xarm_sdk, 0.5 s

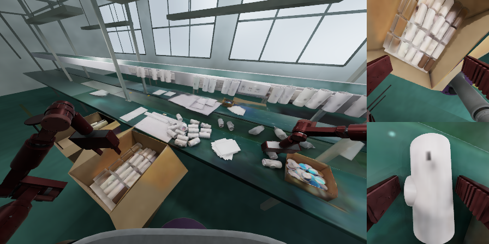R 558 -620 27, 38 -25 -89, -24 -96 17, 70. L 429 404 181, 12 -2 -99, 3 -100 3, 92. Base. Camera 95 -1 648, 79 1 -61, 2 -100 0
right.set_servo_cartesian([558.5, -620.0, 26.7, 169.2, -24.8, -9.6])
right.set_gripper_position(643)
left.set_servo_cartesian([428.6, 403.7, 180.6, 178.4, -7.0, 1.9])
left.set_gripper_position(850)
base.move(0.0, 0.0, 0.0)

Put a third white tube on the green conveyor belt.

right.set_servo_cartesian([559.4, -620.5, 32.5, 169.1, -24.8, -10.0])
right.set_gripper_position(292)
